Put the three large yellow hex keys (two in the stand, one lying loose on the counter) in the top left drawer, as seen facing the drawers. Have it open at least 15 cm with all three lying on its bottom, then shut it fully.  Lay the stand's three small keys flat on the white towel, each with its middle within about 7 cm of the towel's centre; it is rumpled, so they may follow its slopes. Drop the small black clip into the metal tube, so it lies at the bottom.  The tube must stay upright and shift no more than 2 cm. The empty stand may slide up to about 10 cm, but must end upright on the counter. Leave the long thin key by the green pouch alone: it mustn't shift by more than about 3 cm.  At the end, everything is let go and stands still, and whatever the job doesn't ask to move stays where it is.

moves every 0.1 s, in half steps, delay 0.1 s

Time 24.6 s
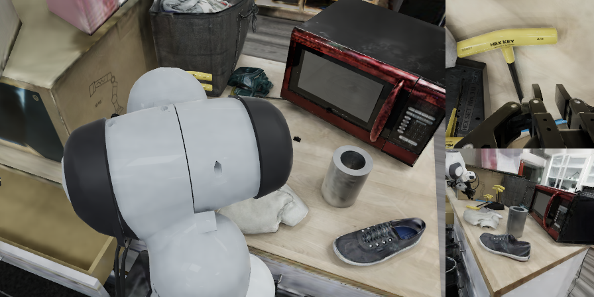C548 R454695409483586548405499468022e492567303

R577474539513518500500
R568478534511516501500
R562482529510512498500
R553486524508508497500
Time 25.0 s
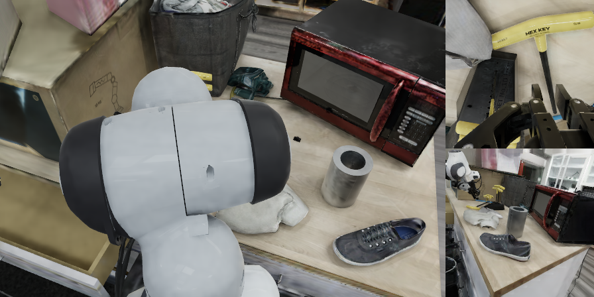C548 R464692414487583554402499478022e491567303

R549486523508506497500
R543488522508506497500
R537488519508504497500
R532490516506502496500
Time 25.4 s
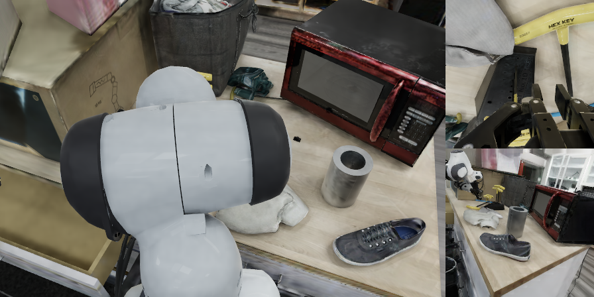C548 R470691417489582556401498484022e491567303

R526490515506502496500
R524490514506500496500
R524490514506500496500
R524490514504500496500
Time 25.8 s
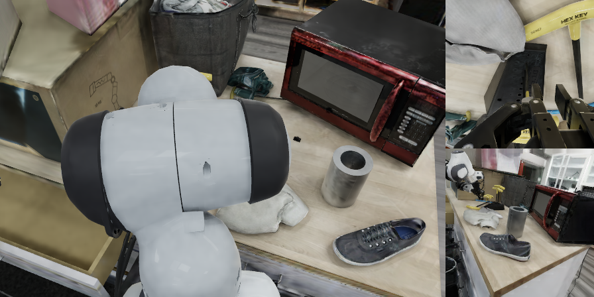C548 R473691418491581558401498486022e491567304

R522490514504500496500
R516490513504498496500
R510490512504496496500
R506492510504496496500
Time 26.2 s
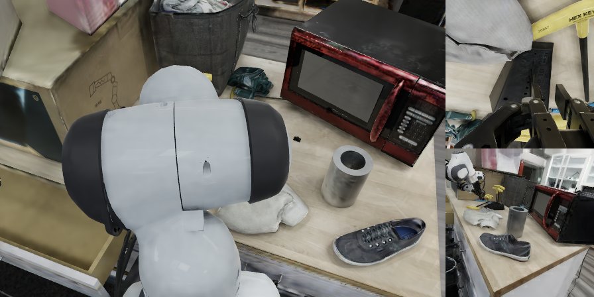C548 R474691419492581558401498488022e491567304

R506492510504496496500
R507492508503496495500
R505492507
R504494506
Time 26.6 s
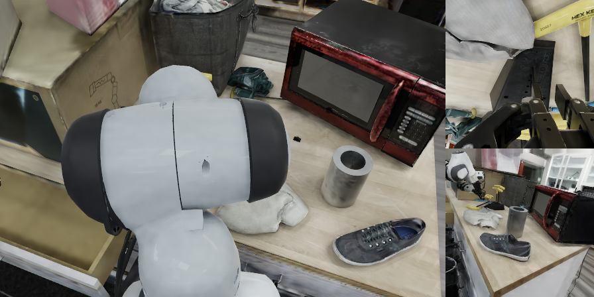C548 R475690419492580559401500487022e491567305

R502494505
R501496503
hold
hold
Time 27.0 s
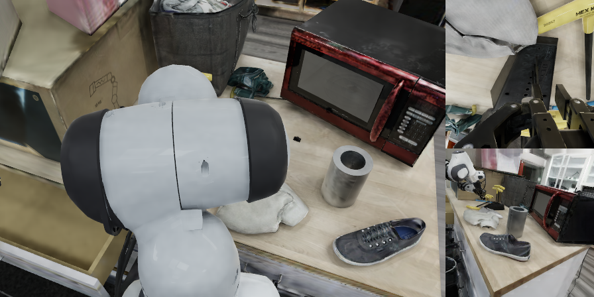C548 R475690420492580560401501486022e491567305

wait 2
R501520512
R501536521
R502546528
R501550534501502503500
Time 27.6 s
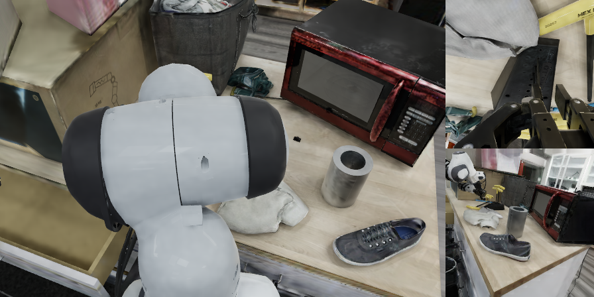C548 R476692421493581559401501487022e490568308

R501540530
R500534527
R499528524
R498522521
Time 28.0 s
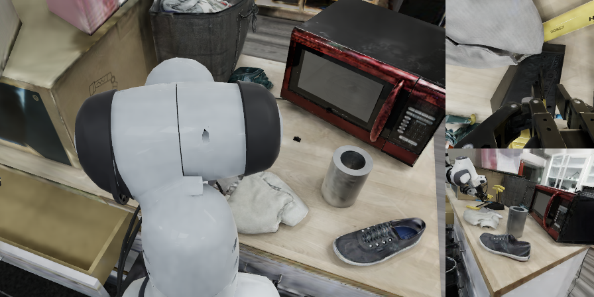C548 R476697424492581559401500487022e490570316

R498520521
R499520520
R497520519
R498520517
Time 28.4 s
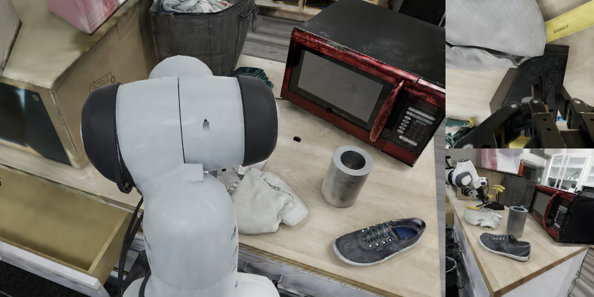C548 R476700426492581559401500487022e490571320

R498514513
R497510510
R498506508
R499502506
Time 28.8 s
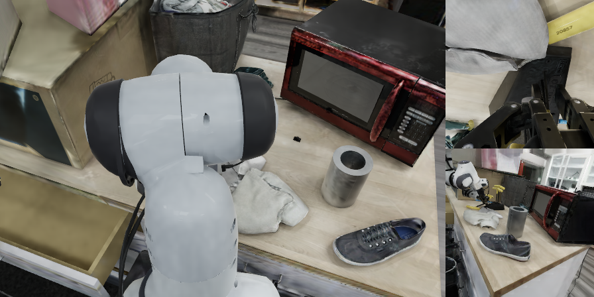C548 R475701427492581558401500487022e490572322

R498502504
hold
hold
hold
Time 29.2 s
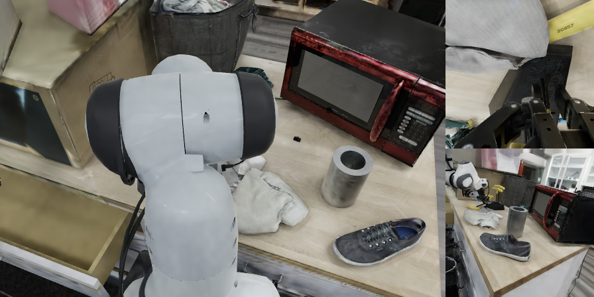C548 R475701428492580559401500487022e490572323

hold
hold
hold
hold
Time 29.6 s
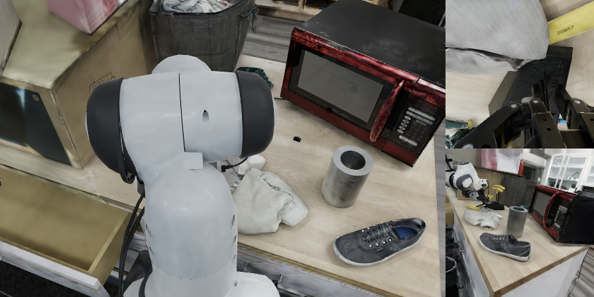C548 R475702428492580559401500487022e490572323

hold
R502498501500500500478
R502498501500500500478
R500498500500500500480
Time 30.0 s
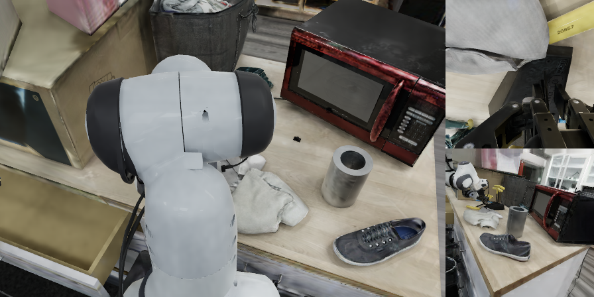C548 R475702428492580560401500487006e490572323

R500498500500500500490
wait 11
R501478498
R501456498
R502428492
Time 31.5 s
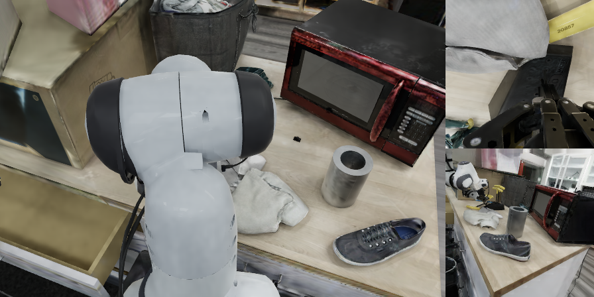C548 R475701428492580560401500487002e490572321

R503404486
R512388472488508496498
R524380456479518494498
R546402440467522490498
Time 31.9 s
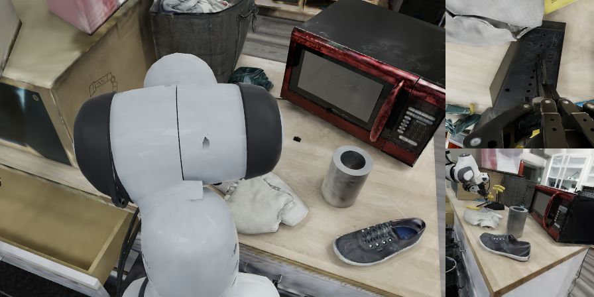C548 R475688428494582557401500489002e490568308

R563424429459524488498
R576454422454524488498
R579476424452522489498
R582490427450522488498
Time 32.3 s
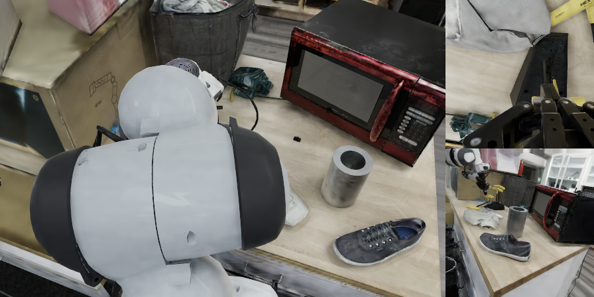C548 R484678417503593537400505498002e489566291

R584498431449520490498
R566500455464514491498
R567502456462512490498
R570506450458512490498
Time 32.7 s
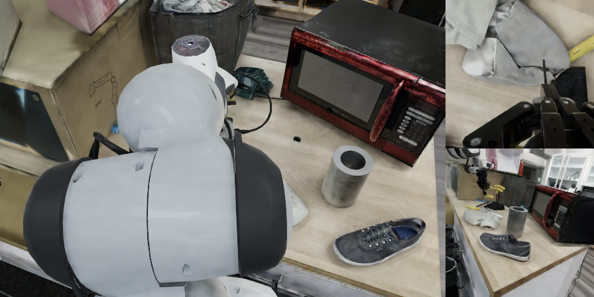C548 R493677408508598516400508503002e489566288

R559508463466510492498
R565510464462510494498
R571516457457508496498
R561514468463506497498
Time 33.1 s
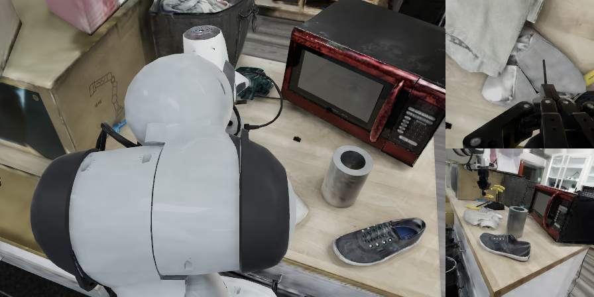C548 R501677399510599497401510506002e490566290

R566516466461504498498
R573520458455504500498
R558516469464504500498
R564520467461504502498
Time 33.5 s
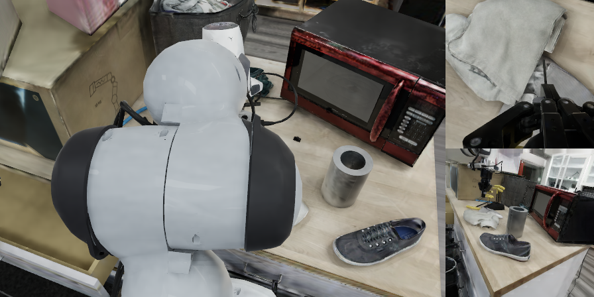C548 R509679392508597476401510507002e493566298

R569522461455504504498
R576526451449502508498
R583532450444502512498
R583536450445502515498
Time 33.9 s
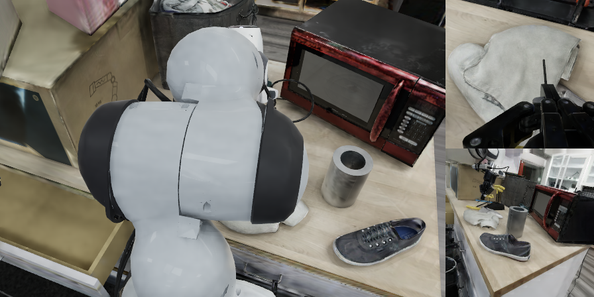C548 R518681383501589454400505506002e496568308

R583538452444502517498
R580538453444502517498
R580536453444500518498
R573542458449500517498e562558612
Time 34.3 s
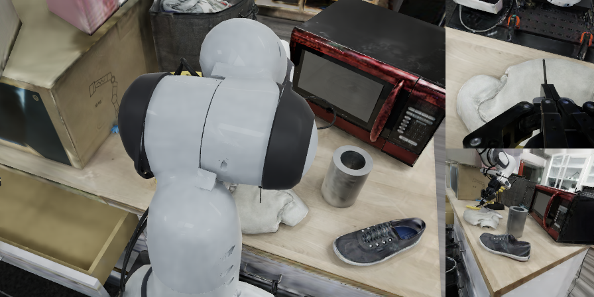C548 R527685375493576435400496507002e501572320

R564544467457500514498e562558599
R553542475465500511498
R539532484474500507498
R528528494483498503498
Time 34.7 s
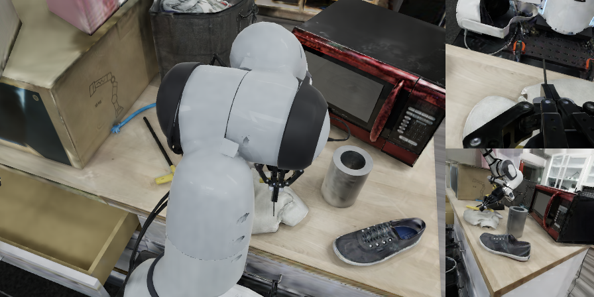C548 R534692370486563423401489509002e507578331

R518524500489498499498
R515522501492496498498
R513522500493498496498
R516522499493498496498
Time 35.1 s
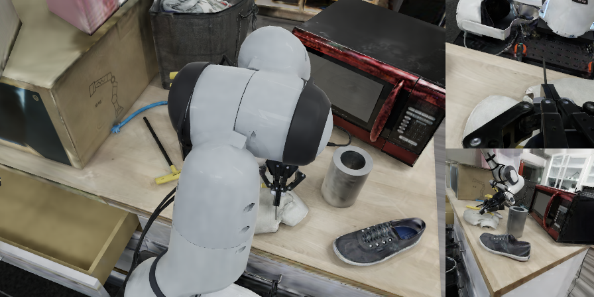C548 R534695370486560421401488509002e510581335

R516524499496498496498
R516526499496498496498
R516526499
R517522502
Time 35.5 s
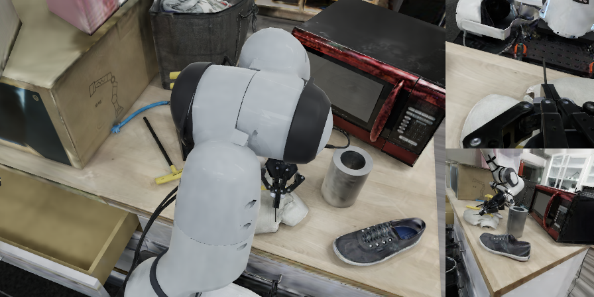C548 R534697369486559420401488509002e510582337

R517518502
R517514502
R517512502
R517512502
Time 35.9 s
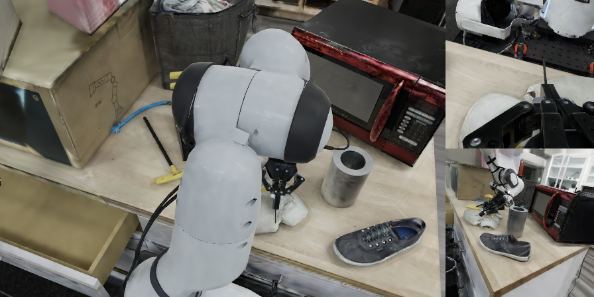C548 R534697369486558420401488509002e510582337

R517512502
R513512502
R508510502
R504506502
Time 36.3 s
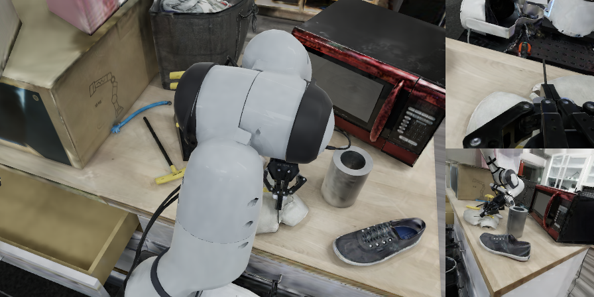C548 R536699369487558420401489508002e511583338

hold
hold
hold
hold
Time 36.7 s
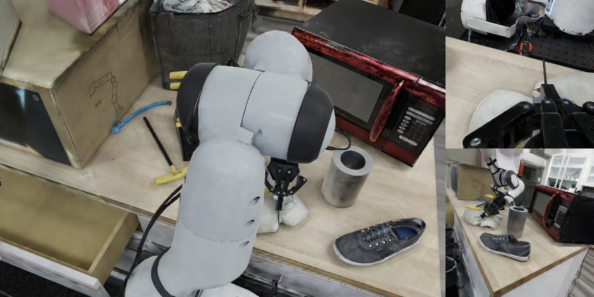C548 R536699370488558420401490508002e512583339

hold
hold
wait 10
R499498497500500500520
R499498497500500500520
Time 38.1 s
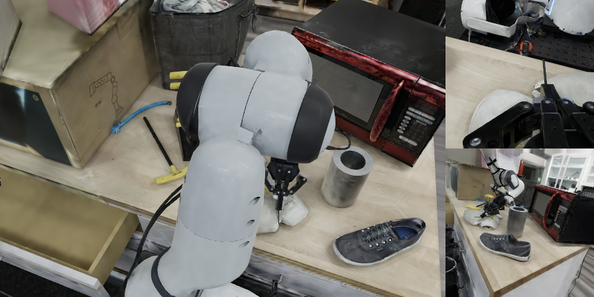C548 R536699370488558420401490508008e512583339

R499498497500500500519
R499498497500500500509
hold
hold
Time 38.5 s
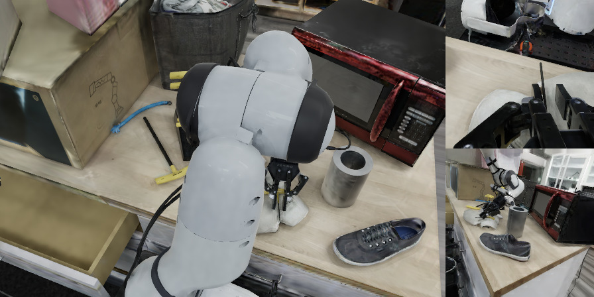C548 R536699370488558420401490508022e511583338

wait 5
R496470498
R496440500503500499500
R492436507520498492500
R488442514534496486500
R481460515545494482500
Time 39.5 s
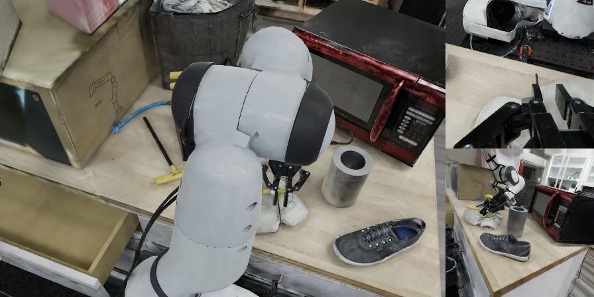C548 R537692370489563423401492508022e509579332

R475478514551492479500
R471494512554492478500
R470502510555492476500
R471506512554492478500
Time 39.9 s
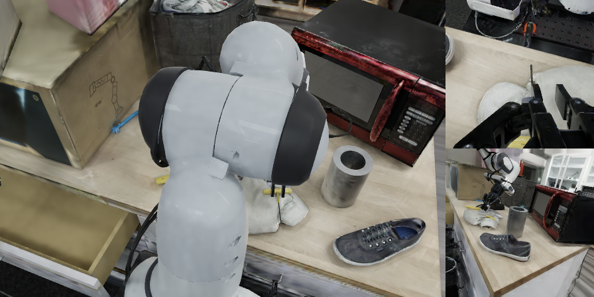C548 R534689374498581441400501504022e502571317

R470506514554492478500
R464504522555494481500
R460502529556494482500
R452500536557492484500
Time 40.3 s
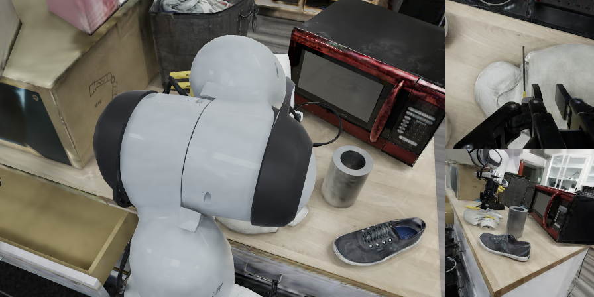C548 R529690377508593464400509502022e495567301

R445498542557492489500
R436498551557492493500
R428498558558492496500
R421498563555492501500
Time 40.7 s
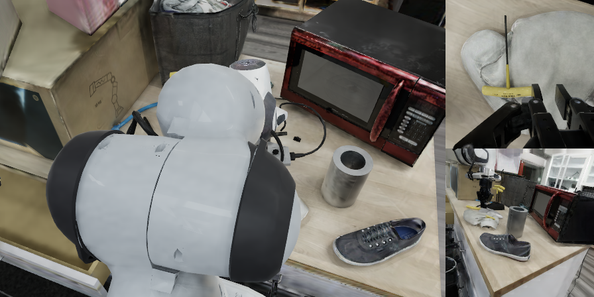C548 R520691386514599496401514500022e490566288

R416498563552492504500
R431496552540494505500
R432496555537494507500
R430494563538492508500
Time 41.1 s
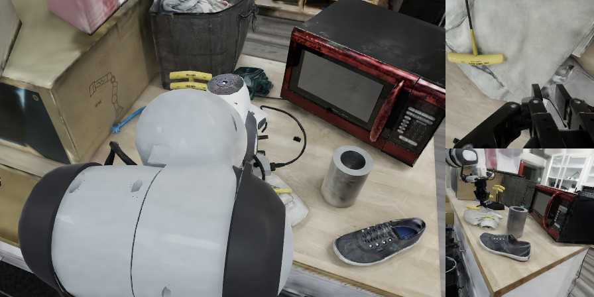C548 R511691392513598515401513499022e489567283

R433494562536492509500
R427496564534492508500
R425498568533492510500
R421500572533492510500
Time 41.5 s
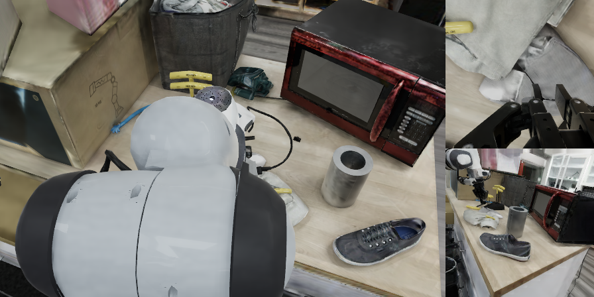C548 R501690400508594534401510496022e489567283

R419504576530492511500
R418506577528492512500
R420508578525492513500
R435508566519494512500
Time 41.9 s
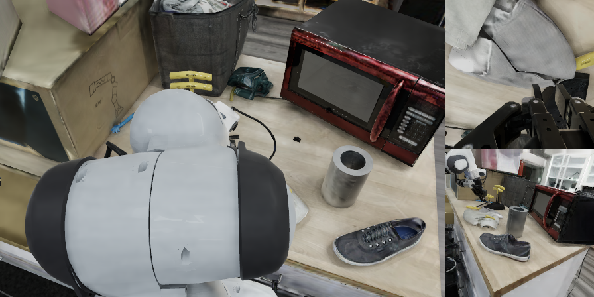C548 R490689409502587549401507492022e490566289

R442508562515496510500
R450504562512496511500
R456502561511496510500
R459502558509496509500
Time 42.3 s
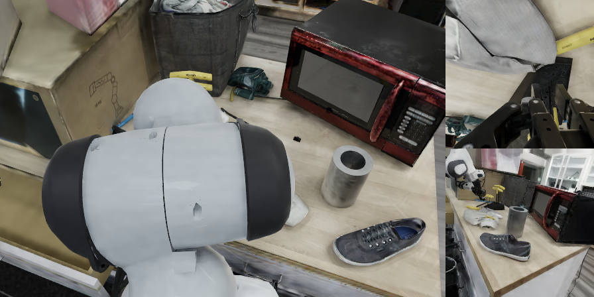C548 R481689414496583555401503488022e491566296

R468502553508498506500
R475504550507498504500
R479504546505498503500
R478504543
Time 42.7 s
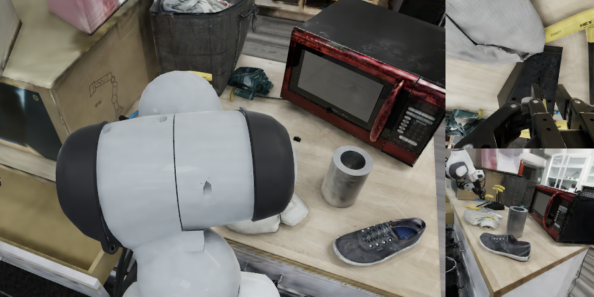C548 R478689417494582557401502487022e492567300

R477504542504498504500
R477502542504498504500
R480504539
R489504535
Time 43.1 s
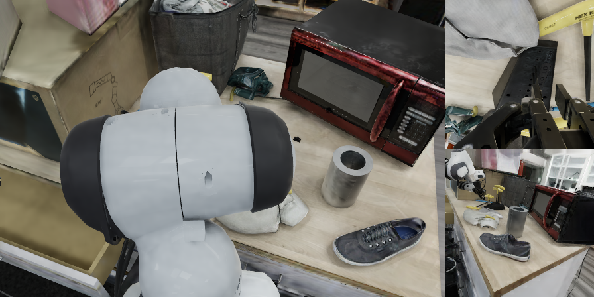C548 R476689419492581559401500486022e492567302

R493504532
R495504531
R496504529
R494504529
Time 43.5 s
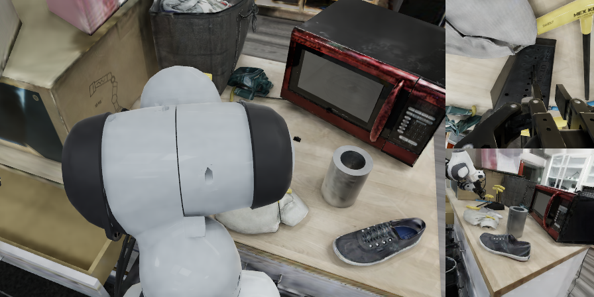C548 R475689420492580559401500486022e491567304

R496504525
R497506519
R497504510
hold
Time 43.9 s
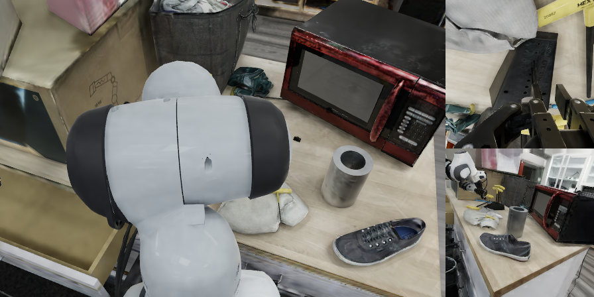C548 R475690423492580559401500486022e491567307

hold
R500496496
R500496496
R500496496
R500496496
R500496496
R500496496
R500496496
R500496496
R500496496
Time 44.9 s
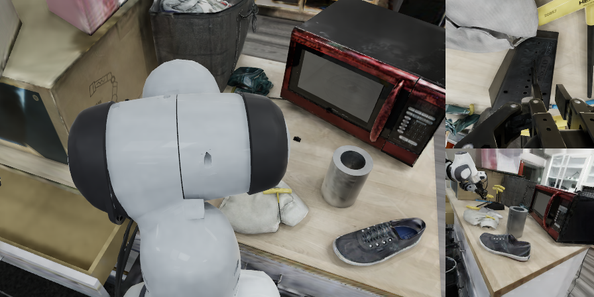C548 R475690424492580559401500486022e491568307

R501498494
R501500494
R501502494
R501504494
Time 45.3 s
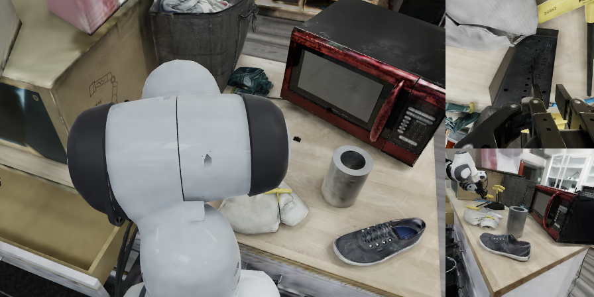C548 R475689423491580559401500486022e491567307

R500502496
hold
hold
hold
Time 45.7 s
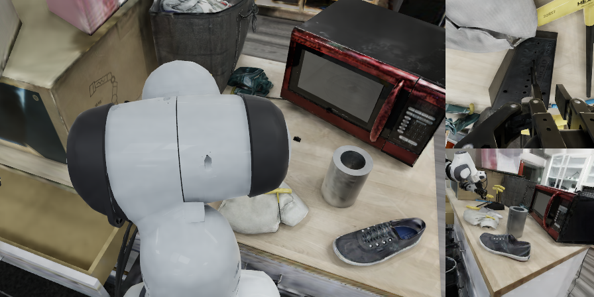C548 R475689423491580559401500486022e491568308

hold
R503520515
R506536528500502500500
R505546538
R505550547
R502542548
R502540548
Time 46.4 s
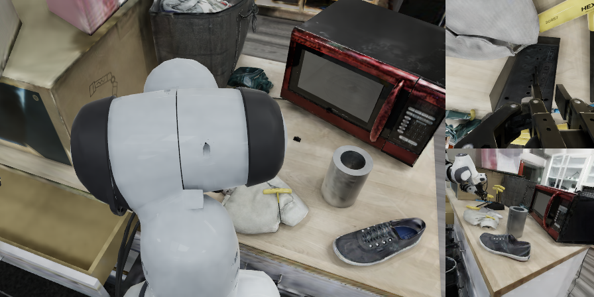C548 R475694424492581558401499487022e491569312

R503534547
R503530542
R504528540
R504528540
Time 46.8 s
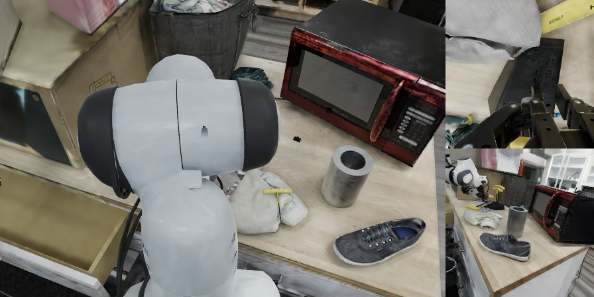C548 R475697427492581558401499487022e490570318

R505528538
R505528538
R505524534
R505518530
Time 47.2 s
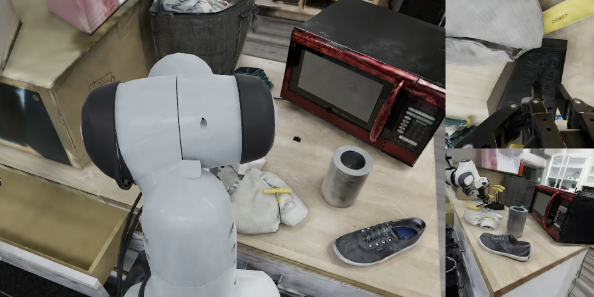C548 R474700429492581558401499487022e489571321

R506514528
R505512525
R506510523
R506510523
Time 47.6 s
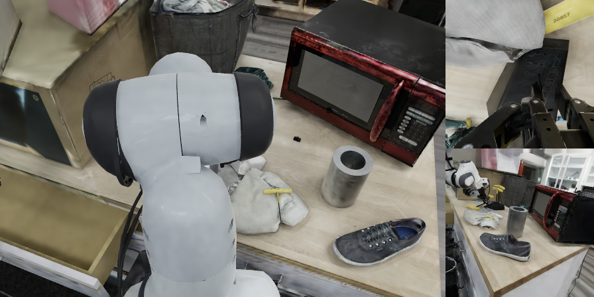C548 R474700430492581559401499487022e489572323

R505510521
R505510516
R504506509
hold
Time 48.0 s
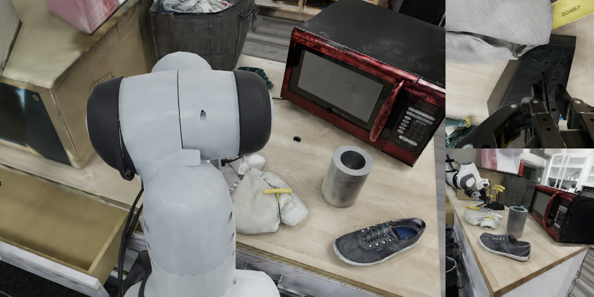C548 R475702432492580559401500487022e489573325

hold
R497496496
R497496496
R497496496
R498496495
R500496496
R500496496
R500496496
R500496496
R500496496
R500496496
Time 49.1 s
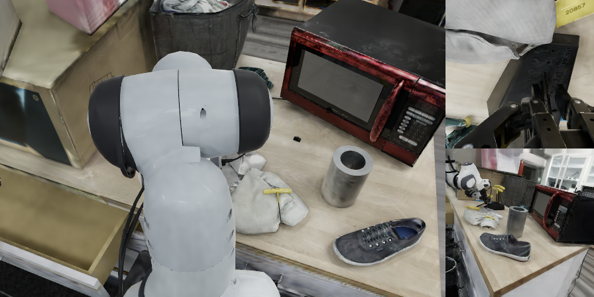C548 R475702433492580560401500487022e489574326

R500498496
R501500494
R501502494
R501502494
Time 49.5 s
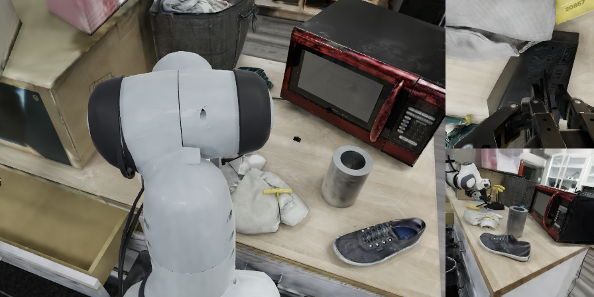C548 R475701433492580560401500487022e489573326

R500502496
hold
hold
hold
